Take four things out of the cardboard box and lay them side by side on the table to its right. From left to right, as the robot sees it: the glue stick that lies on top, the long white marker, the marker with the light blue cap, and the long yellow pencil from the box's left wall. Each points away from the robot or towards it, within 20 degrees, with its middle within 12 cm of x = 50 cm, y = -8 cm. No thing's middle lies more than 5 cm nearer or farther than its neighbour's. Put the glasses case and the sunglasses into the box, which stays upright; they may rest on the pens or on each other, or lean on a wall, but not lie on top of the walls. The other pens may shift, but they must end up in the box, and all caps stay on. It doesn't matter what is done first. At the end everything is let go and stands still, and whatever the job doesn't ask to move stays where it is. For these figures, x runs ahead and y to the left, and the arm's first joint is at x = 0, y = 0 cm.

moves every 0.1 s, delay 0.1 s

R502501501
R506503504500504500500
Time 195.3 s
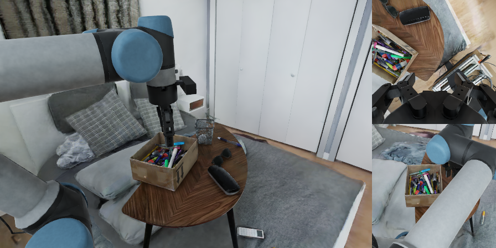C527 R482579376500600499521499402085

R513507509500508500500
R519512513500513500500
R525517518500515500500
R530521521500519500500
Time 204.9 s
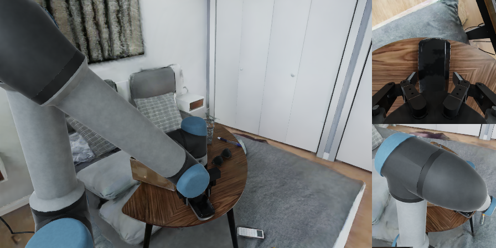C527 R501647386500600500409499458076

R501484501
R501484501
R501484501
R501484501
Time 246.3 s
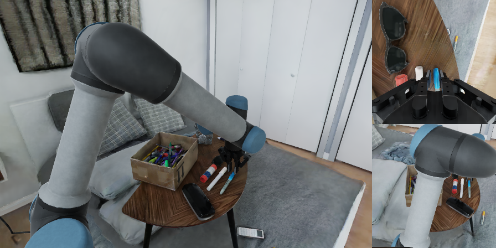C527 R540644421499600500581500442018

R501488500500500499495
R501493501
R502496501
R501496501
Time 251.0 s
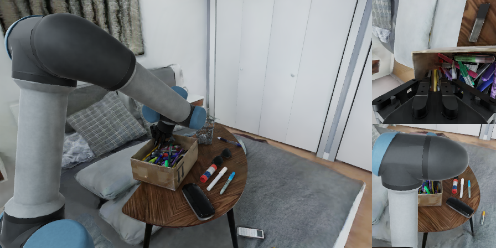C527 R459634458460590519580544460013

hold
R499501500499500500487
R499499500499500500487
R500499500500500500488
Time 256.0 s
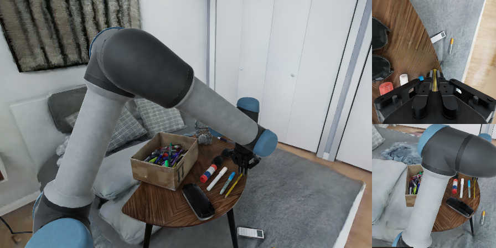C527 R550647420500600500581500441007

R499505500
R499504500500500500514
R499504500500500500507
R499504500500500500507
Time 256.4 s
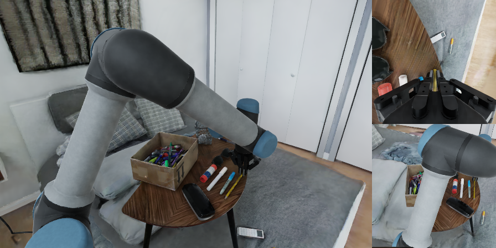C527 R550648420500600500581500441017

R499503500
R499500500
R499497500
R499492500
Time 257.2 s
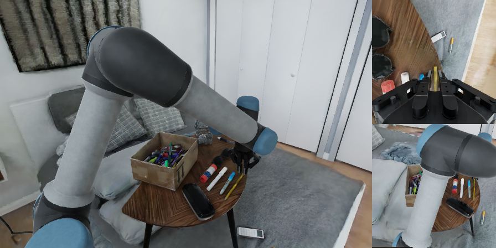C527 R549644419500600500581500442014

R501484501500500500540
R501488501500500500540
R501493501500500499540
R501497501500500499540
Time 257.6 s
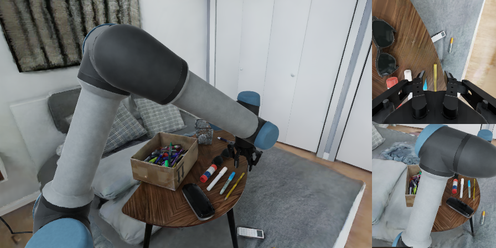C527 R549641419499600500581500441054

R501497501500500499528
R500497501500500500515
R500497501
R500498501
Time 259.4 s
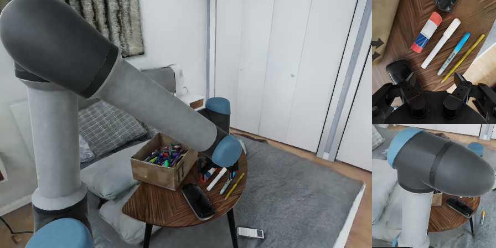C527 R517638396500600500599500512082

R459506471500476500500
R466506475500480501500
R474506481500485501500
R484504488500490501500
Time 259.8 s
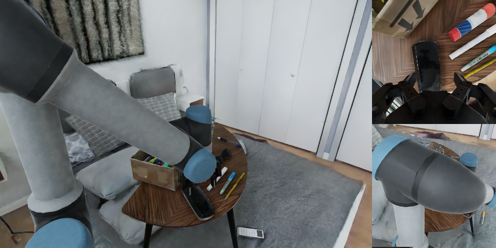C527 R504639387500600500592500538082

R492503494500496500500
R498501498
R499502499
R500501499
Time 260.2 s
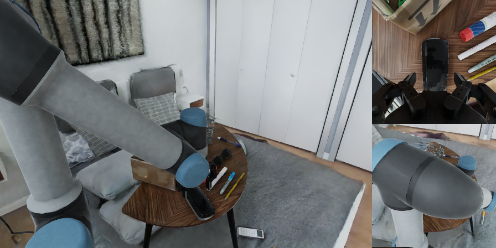C527 R502640386500600500591500542082

hold
R499502499
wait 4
R501506501
R501511502500502500500
R501514502
R500514501
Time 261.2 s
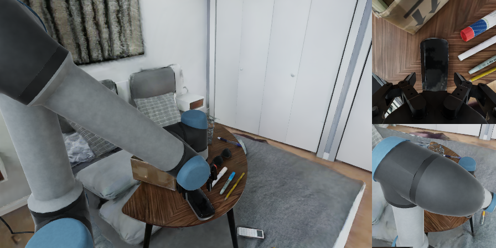C527 R502643386500600500592500540082

R499513500
R499513500
R499508500
R500506500
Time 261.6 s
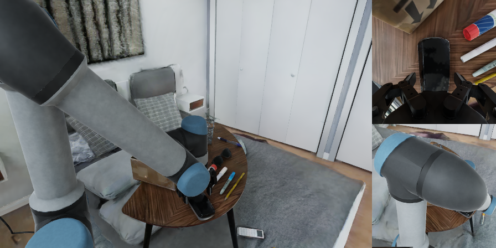C527 R502647386500600500592500540082

R500505500
R500505500
R499504500
R499501500
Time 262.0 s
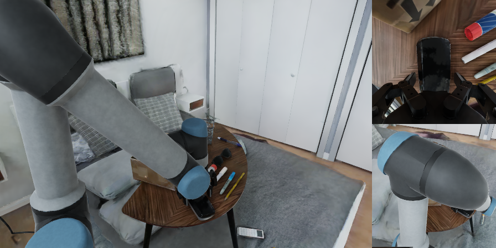C527 R502649386500600500592500540082

hold
R500499500500500500460
R500498501500500500460
R500497501500500500460
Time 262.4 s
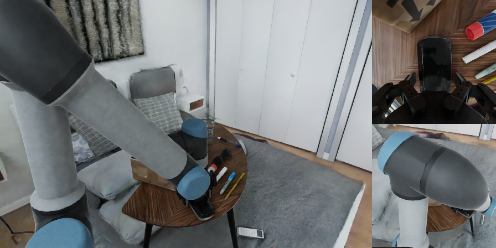C527 R502649386500600500592500540065

R501497501500500500460
R501496501500500500460
R501494501500500500460
R501489501500500499460
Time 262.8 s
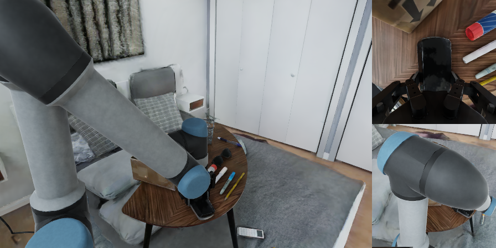C527 R502648386499600500592501540063

R501486501
R501483501
R501483501
R501488501
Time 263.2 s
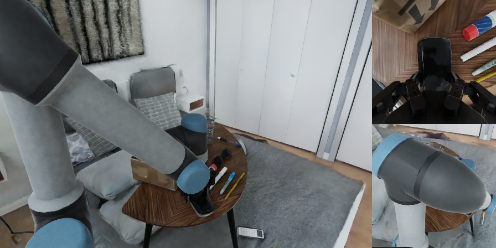C527 R502643386500600500592500540063

R501494501
R501498501
R501498501
R501498501
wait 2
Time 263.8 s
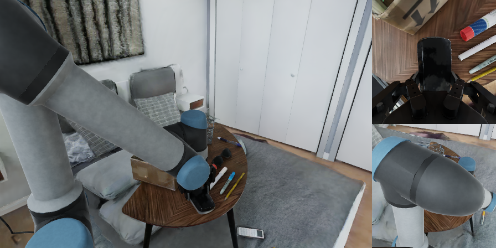C527 R502642386500600500592500540063

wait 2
R502493504500498500490
R508476512500495500490
R513454523500490500490
R514438528500488500490
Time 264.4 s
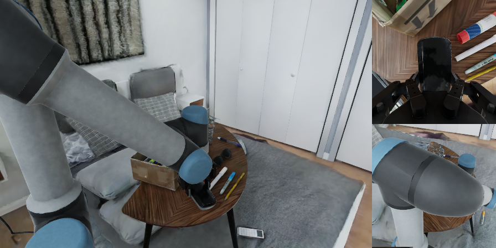C527 R504634390500600500590500545063

R509436526500487500490
R504452517500491500490
R501477508500495500490
R500495502
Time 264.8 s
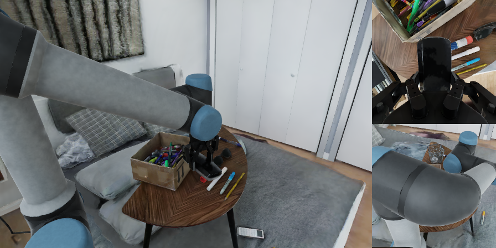C527 R507616397500600500583500555063

hold
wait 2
R497500511500498500490
R487499540500491500490
R471500577500482500490
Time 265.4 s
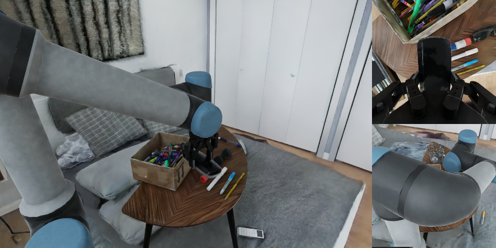C527 R505616402500600500581500558063

R451502605500475500490
R434506611500474501490
R429509597500477501490
R444509565500484501490
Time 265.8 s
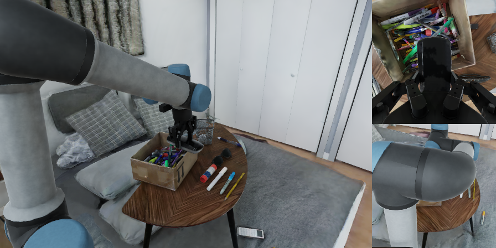C527 R485617439500600500560500580063

R472506530500492500490
R493502508
hold
hold
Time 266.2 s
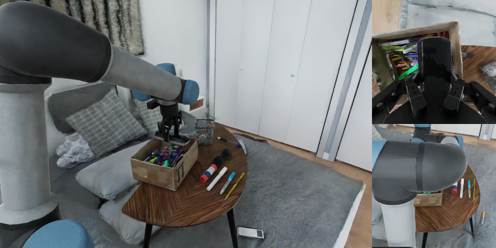C527 R478618447500600500554500584063

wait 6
R500505500
R500510500
R500515499
R500515499
R500516499
R500516499
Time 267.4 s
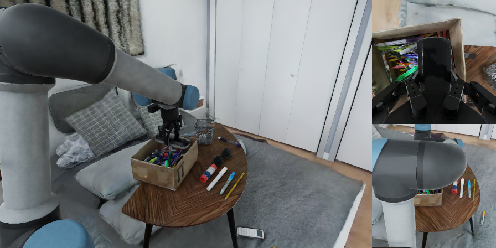C527 R478623447500600500554500584063

R500516499
R500516499
R500512499
R500508499
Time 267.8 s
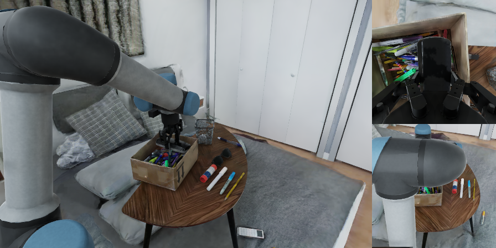C527 R478629447500600500554500584063

R500505499
R500505499
R499504499499500500514
R499503499500500500510
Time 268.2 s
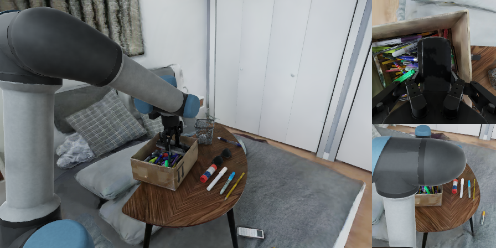C527 R478630447500600500554500584063

R500502499500500500510
R500501499500500500506
R500497499
R500495499
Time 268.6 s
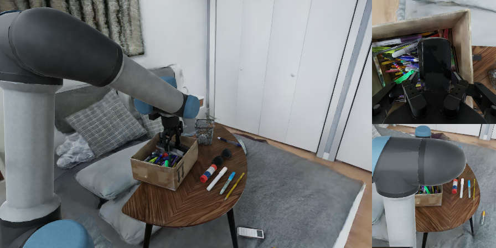C527 R478630447500600500554500584073

R500490500
R501485500
R501482500
R500482500
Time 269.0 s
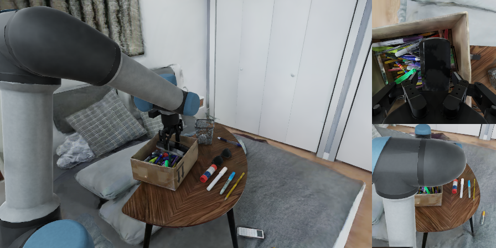C527 R478627447500600499554501584073

R500482500
R501481501
R501481501501500500479
R500481501501500500479
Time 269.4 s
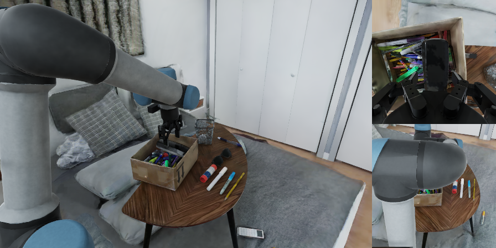C527 R478621447500600499554501584072

R500487500500500500480
R501493500500500499495
R501497500
hold
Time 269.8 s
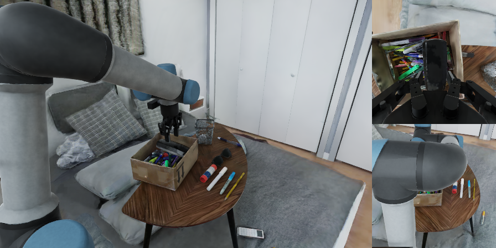C527 R478618447500600500554500584052

R499498500
R499498500
hold
hold
